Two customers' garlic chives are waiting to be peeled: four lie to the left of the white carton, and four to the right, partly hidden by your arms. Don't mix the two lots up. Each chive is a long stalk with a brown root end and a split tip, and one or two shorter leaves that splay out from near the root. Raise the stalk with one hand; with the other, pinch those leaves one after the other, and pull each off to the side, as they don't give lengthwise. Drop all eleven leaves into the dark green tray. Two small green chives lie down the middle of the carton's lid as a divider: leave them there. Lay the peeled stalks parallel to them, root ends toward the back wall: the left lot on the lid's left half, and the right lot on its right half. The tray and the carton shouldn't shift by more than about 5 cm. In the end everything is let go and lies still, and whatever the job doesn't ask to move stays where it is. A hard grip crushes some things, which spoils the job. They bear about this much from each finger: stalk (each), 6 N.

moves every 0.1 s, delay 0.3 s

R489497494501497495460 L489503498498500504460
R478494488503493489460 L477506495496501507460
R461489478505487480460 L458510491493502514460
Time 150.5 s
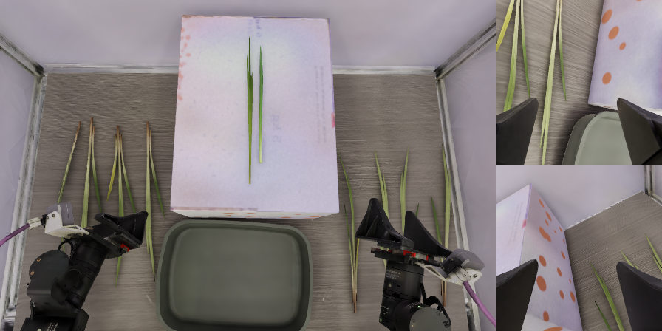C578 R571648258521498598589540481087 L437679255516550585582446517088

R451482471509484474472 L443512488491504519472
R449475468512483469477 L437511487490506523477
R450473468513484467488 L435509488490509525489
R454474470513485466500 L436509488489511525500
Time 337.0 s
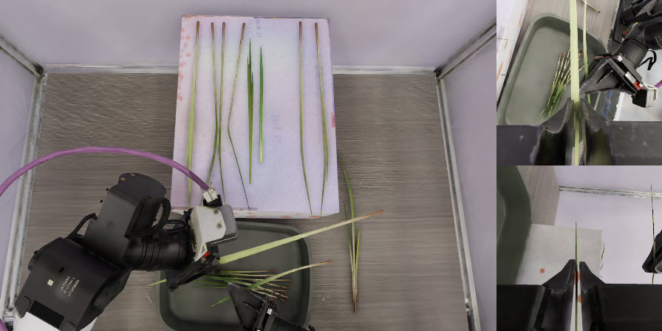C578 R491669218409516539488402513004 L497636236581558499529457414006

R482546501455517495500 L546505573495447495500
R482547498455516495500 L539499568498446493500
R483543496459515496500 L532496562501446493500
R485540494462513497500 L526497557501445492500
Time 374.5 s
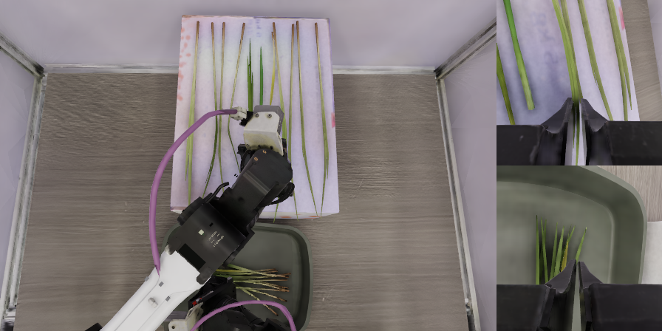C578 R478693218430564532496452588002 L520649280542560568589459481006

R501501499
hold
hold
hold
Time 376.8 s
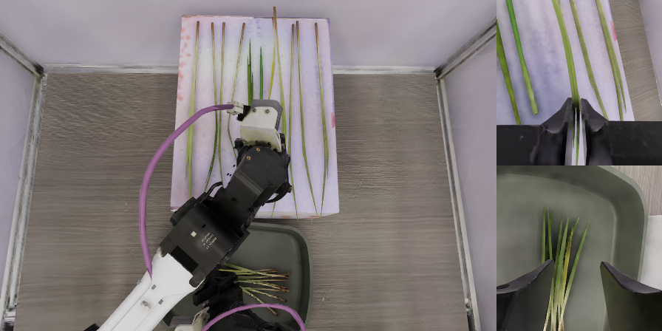C578 R485683216428564527495456590051 L516642279544554572590467470006

R543459483488494501500 L479489470531528524500
R541454486489493501500 L481493470530529526500
R540450489490493502500 L482495469530530526500
R541449490491492502500 L482494468530530526500
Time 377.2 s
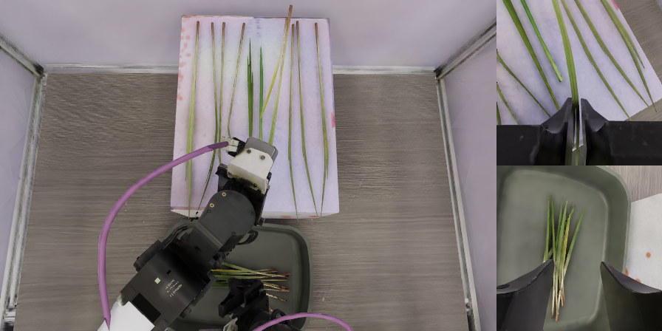C578 R496672212426564521494463593051 L507640269548548574586492449006

R542452491490491502500 L482493467530531526500
R543454490490491502500 L482495467530531526500
R540453490489490502500 L482497467529531526500
R537452489489489503500 L482501466528531527500
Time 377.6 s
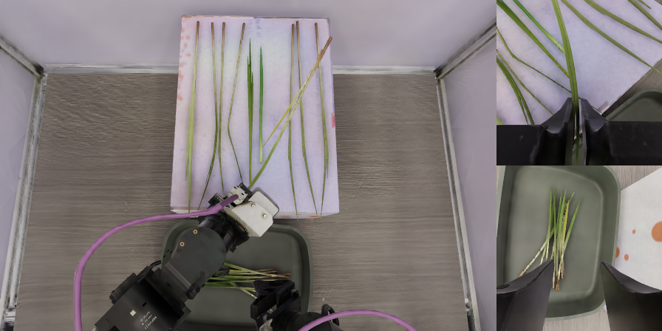C578 R509657214424562516495469595051 L500643260554546570568525431006

R522451495488487503500 L482503465528531527500
R508454501486487503500 L481505465528530527500
R486463507486487503500 L480508463527530528500
R472469510486488504500 L480509463527530528500
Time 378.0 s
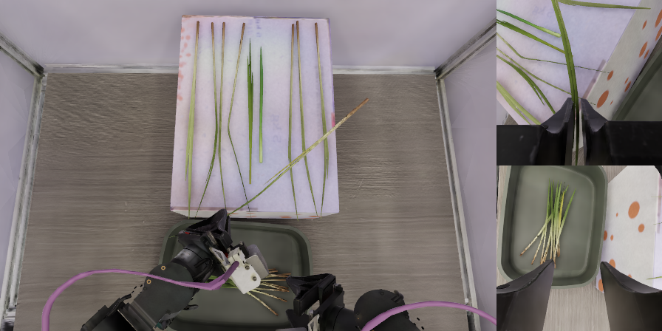C578 R521638219421561511493474596051 L492644250562545564534559426006

R465486507488491504500 L481511464524528527500
R460497503490493504500 L481516465520526526500
R468507498492495503500 L485518470515522522500
R473506501496498504500 L488520474511518519500
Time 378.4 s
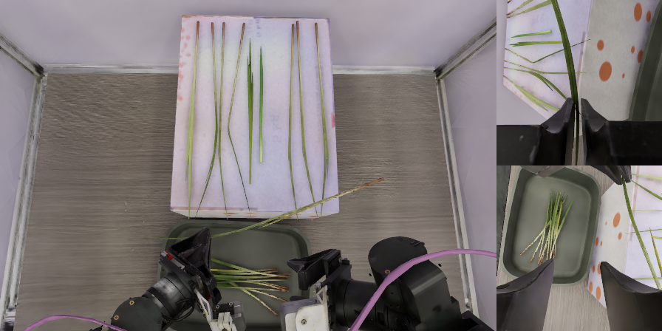C578 R515630226420560500486482597051 L485644242566544561506578438006

R482508504498500504500 L492519482506513514500
R485512507500500504500 L497519486502510510500
R487513508502499504500 L500519488500508507500
R488511507503499505500 L502517489499507505500
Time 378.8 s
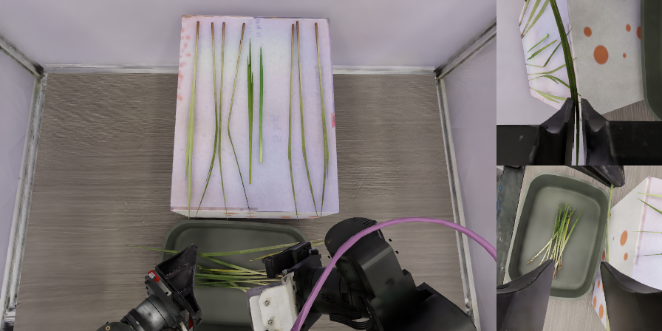C578 R508635225421561492483491598051 L480644236567546558484586451006

R490508505504499505500 L503514490498506504500
R491504503504499505500 L503511490499506503500
R493498499504499505500 L503509491499505501500
R494495497504499505500 L503506493499504500500
